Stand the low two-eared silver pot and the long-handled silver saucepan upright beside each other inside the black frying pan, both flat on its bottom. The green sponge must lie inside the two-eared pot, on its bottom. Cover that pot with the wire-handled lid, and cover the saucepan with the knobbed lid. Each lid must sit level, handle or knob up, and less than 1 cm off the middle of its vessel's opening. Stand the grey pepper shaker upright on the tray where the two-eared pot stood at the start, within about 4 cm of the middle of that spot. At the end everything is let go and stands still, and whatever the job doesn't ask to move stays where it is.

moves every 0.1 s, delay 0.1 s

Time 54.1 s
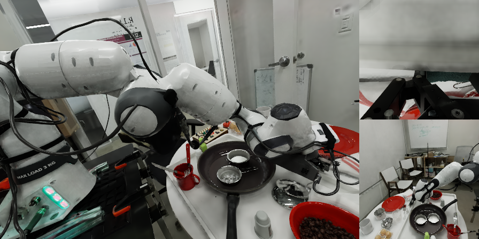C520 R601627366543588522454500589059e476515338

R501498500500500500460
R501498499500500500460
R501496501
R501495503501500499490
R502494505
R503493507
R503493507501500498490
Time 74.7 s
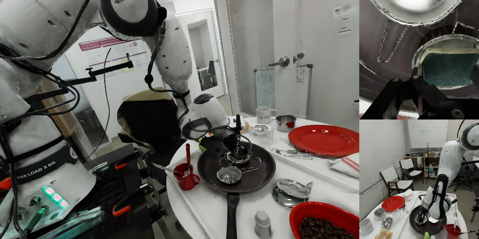C520 R541616391532593517454499589075e477465356

hold
hold
hold
hold
R500500498
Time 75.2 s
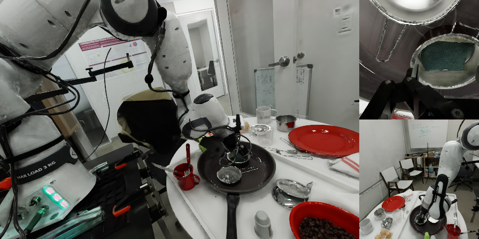C520 R541616392532593517454500589077e477465356

R500500497
R500500498
hold
hold
hold
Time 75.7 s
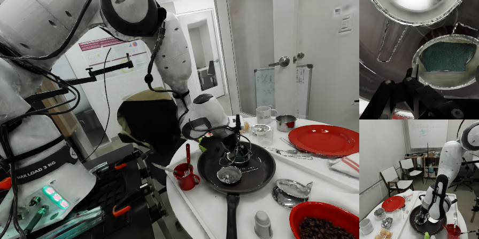C520 R541616391532593516454500589077e477465357

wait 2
R497490499500500500460
R495481497500500500460
R500472491499502501460
R503465486498505502460
R510465471494514507470
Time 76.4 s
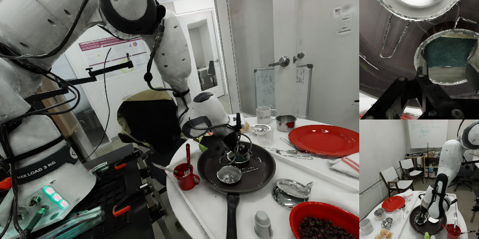C520 R543612390533593515456501590044e475462359

R516468460491523512479
R525475451489531516489
R535480451489537517500
R539491448489540518500
R542502441490541519500
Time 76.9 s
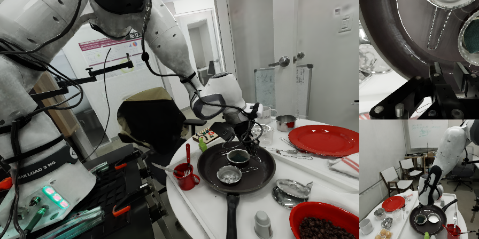C520 R553602373516599494487508599024e469458368

R542514436491540520500
R543522432492539520500
R539526438493534518500
R536526444494530516500
R527524456495523512500
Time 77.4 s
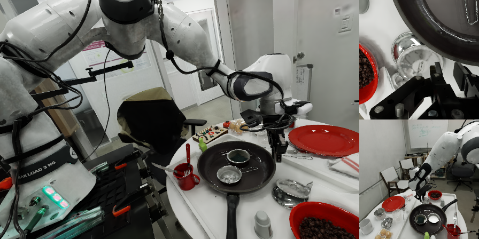C520 R567603353484598488529517594024e475472363

R520520466495517509500
R512516477495511506500
R507512484495508503500
R504509487495505502500
R502506486495505501500
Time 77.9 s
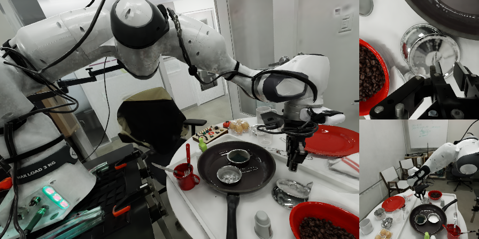C520 R571607350478597489536519591024e479485354

R501504484495505501500
R500503482496505501500
R500503483497504501500
R500503488498503501500
R500502495
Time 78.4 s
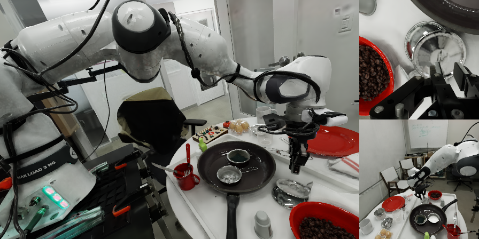C520 R571607345476596486540523589024e480487353

hold
R500500505
R499500505
R499500504
R498500502
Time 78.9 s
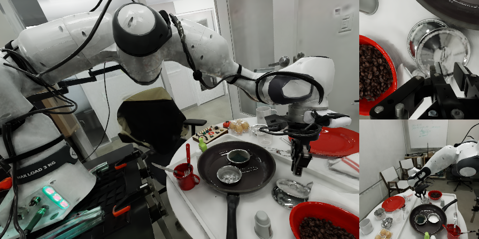C520 R571608346476596486540523589024e480488352

hold
hold
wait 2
R500503500499504499500
R501506500499509498500
R500515499497516497500
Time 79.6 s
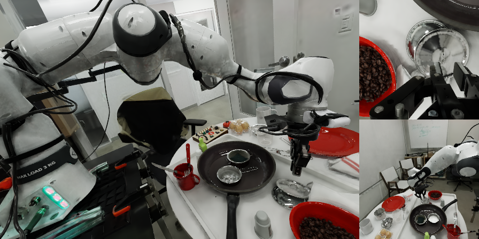C520 R571608346476596486543523587024e480489352

R499523498496522495500
R498529498497518496500
R499533498498513496500
R502529499500507496500
R504524500501504496500
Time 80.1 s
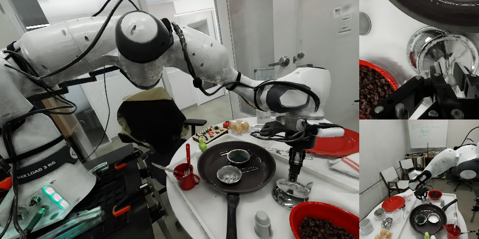C520 R567616344474595484558528576024e479492352

R506516500502503496500
R506510501502502496500
R507506502503502496500
R508504502503501497500e502500494
R507504502503501497500e502500494
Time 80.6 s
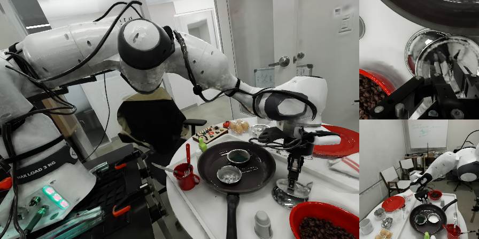C520 R567619344475596485559527576024e479495351

R506503501502501497500
R507501500502501497500
R505500499
R503499500
hold
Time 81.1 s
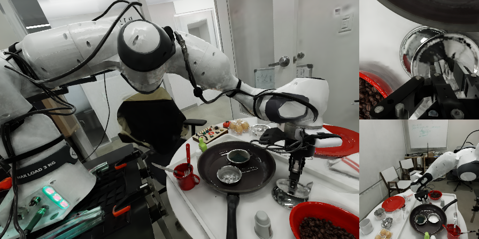C520 R568620344478597487561524576024e479495350

hold
hold
hold
hold
hold
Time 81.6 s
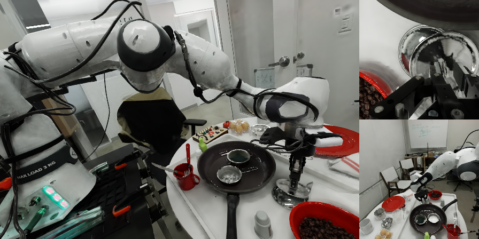C520 R568620344478597487561524576024e479495350

R498500499
R498500500
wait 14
R500501500499500500476
R500500499499500500476
R500500499499500500479
R500500499500500500489
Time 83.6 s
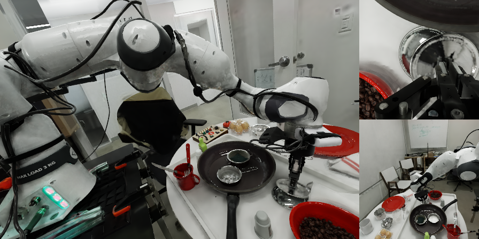C520 R568620345478597487561524576002e479495350

hold
hold
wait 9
R500495503500500498498
R500491507499500495498
R504488513499500490498
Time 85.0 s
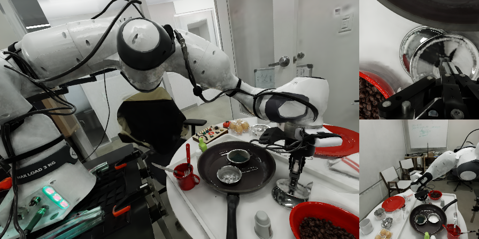C520 R569619345480597486561523575002e479492353

R506487519499500487498
R507490523498501482498
R508493524498501478498
R507490517499501480498
R505486510500501484498
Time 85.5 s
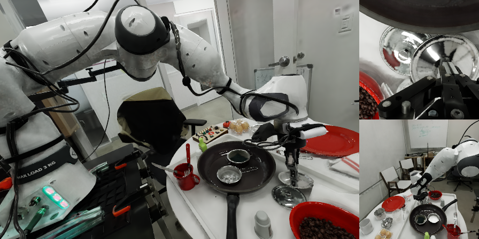C520 R574617353504599485564509576002e477483360

R503474498504501492498
R504464490507501499498
R498462495509500503498
R492464505510499505498
R474474529510498506498
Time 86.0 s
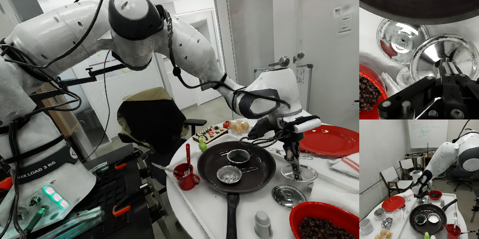C520 R576608350507599488566505575002e475475363

R459483549510498506498
R448490565509497505498e484460516
R442493571508497505498e480462521
R442496570506498503498
R444498565505500502498
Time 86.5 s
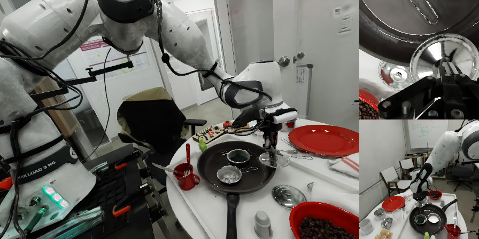C520 R560604370500600497564502577002e471464368

R451501555503501500498
R458503545503501499498
R470503531
R479502521502502499498
R490499511502503499498
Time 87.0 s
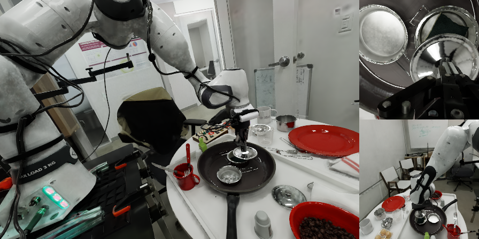C520 R543607387499600498563502578002e465458375

R498497506502503499498
R502497504502502499498
R503497504502502499498
R503497504502502499498
R503498503502502499498
R503498503
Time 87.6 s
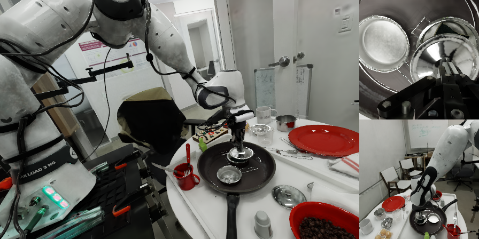C520 R542606388499600499564502577002e464458376

R502499503
R501500502
hold
hold
hold
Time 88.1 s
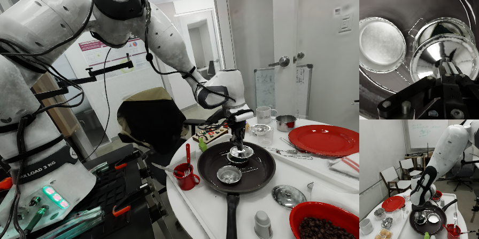C520 R543606388500600500565500576002e464457376

hold
hold
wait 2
R495503505500499499498
R490507510500499498498
R488513511
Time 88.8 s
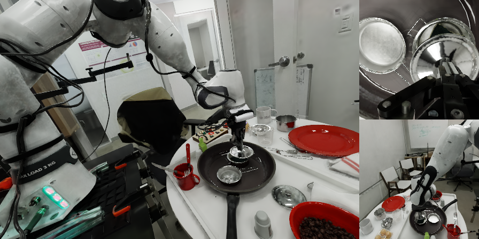C520 R542606390500600501564499576002e464457376

R489517509
R494517504
R499518500
R501516498
R503515498
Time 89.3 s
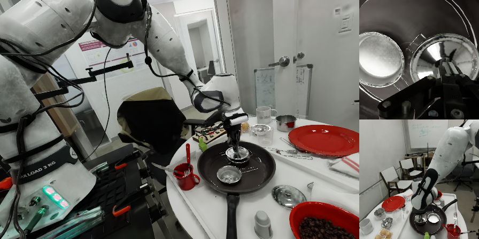C520 R539610392500600501564499577002e464458376

R504512500
R505511501
R505509501
R505509501
R505509501
R505509501
R505509501
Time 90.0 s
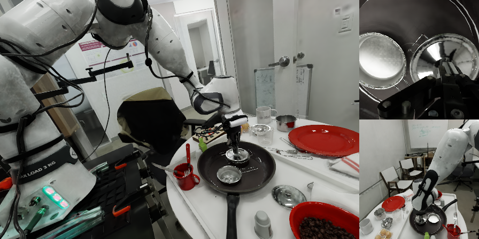C520 R538611391501600501564499577002e464460377

R505507501
R504504501
R503501500
hold
R499500498
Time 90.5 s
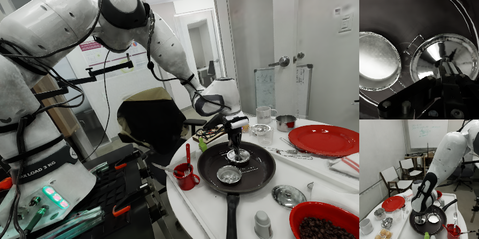C520 R540613392502600501564498577002e464462377

R499500498
R498500498
R498500498
R498500498
R498500498
R498500499
R498500499
R498500499
R498500499
R498500499
R498500499
R498500499
R498500500
R498500500500501500524
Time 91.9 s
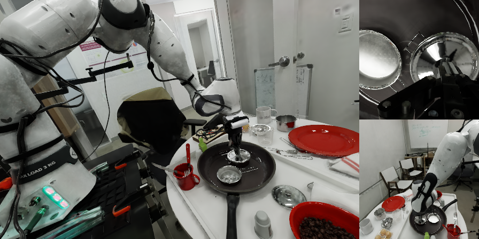C520 R540613392502600500564499577003e464462378

R498499500500500500524
R499499500500500500521
R501498501501500499512
R502497502
R502497502
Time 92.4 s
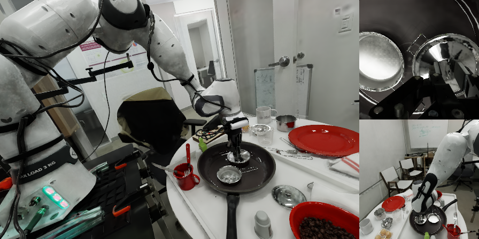C520 R539614391501600500565500576025e464462378

R502497502
R502497502
R502497502
R502497502
R501497501
R500498501
hold
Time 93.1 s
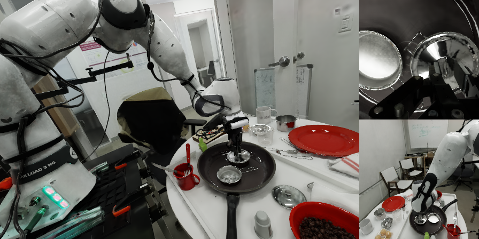C520 R540613392502600500565498576025e464462378

R498500500
R496492498
R495484496
R497479493
R500476491
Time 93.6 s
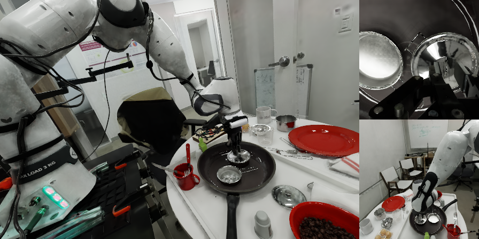C520 R539610391502600501565498576025e464459376

R509480477
R517486463
R525494443499500502500
R531500429498500503500
R533504421498500503500
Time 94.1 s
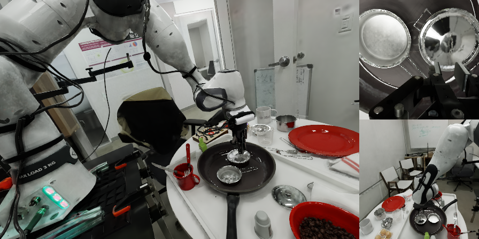C520 R545605379504600501566497575025e467456371

R534506421499500503500
R535508426499499503500
R535510431499499503500
R531512441498498503500
R528513450498498503500
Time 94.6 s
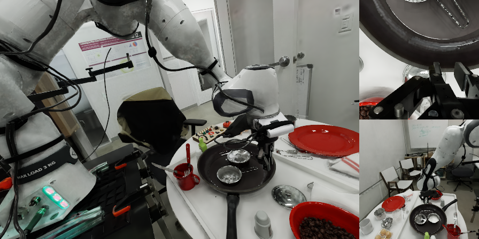C520 R557605348502600502568497573025e475457357

R521514465498497503500
R516513476497497503500
R511512487497497503500
R508510494497497502500
R506509497497497502500
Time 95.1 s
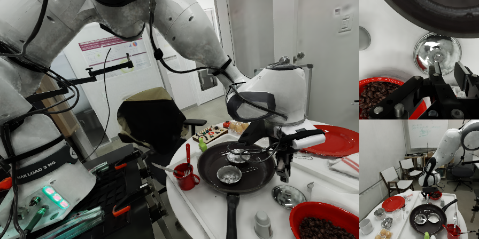C520 R560606341502600502569497573025e477460352

R505508497497497502500
R505508497497497502500
R505508497497497502500
R505507497498497502500
R504505497
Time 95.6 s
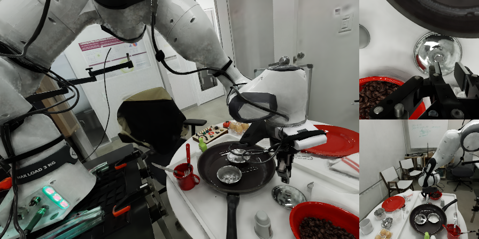C520 R561608341500600501567499575025e478462352

R503503498
R502501500
hold
R499498501
R499498500
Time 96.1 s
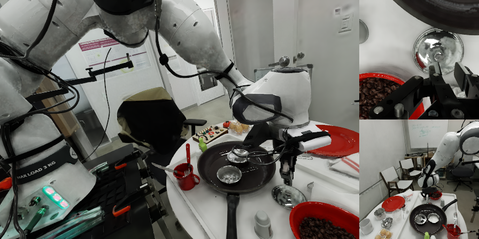C520 R562609340500600500566500575025e478464352

R498498500
R498498500
R498498500
R498498500
R498498500
R498498500
R498498500
R498498500
R498498500
R498498500
R498498500
R498498500
hold
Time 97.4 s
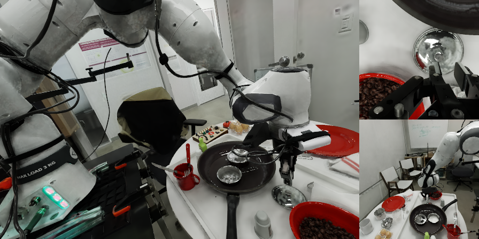C520 R562608340500600500566500575025e478464352

hold
hold
hold
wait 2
R501512501500500500508
R502523500500500500508
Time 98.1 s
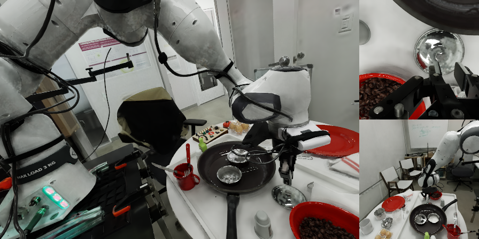C520 R562608340500600500566500575027e478464352

R501534500500500500506
R502544499
R506542499
R510537499
R513528499500501496500
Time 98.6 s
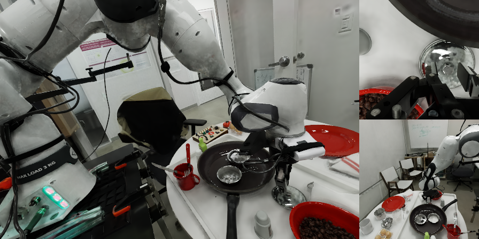C520 R558617340496600500566502575033e479468352

R513520500500501496500
R513515501500501496500
R513512501500501496500
R513511501500501496500
R513511500500501496500
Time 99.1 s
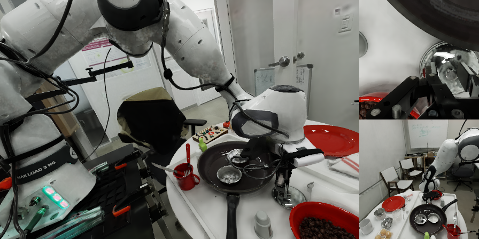C520 R558619340497600500566502575033e480472352

R512511500500501496500
R512511500500501496500
R510511500501501497500
R507508500
R505505500
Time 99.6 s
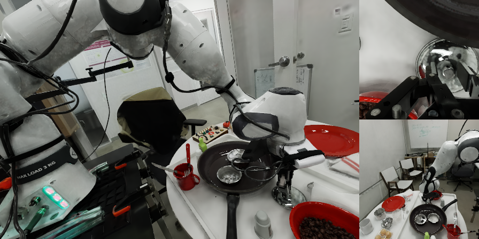C520 R560622340500600500567501575033e480474352

R503501500
R501499501
R498499502
R498499501
R498499501
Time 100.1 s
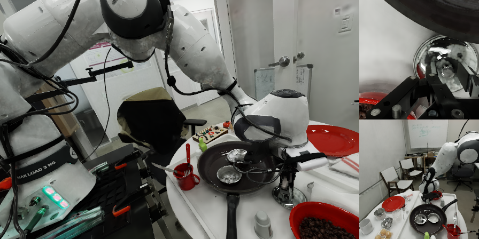C520 R561623340500600500567499574033e480475351

R498499501
R498499501
R498498501
R498498500
R498498500
R498498500
R498498500
R498498500
R498498500
R498499500
R498498500
R498498500500500501466
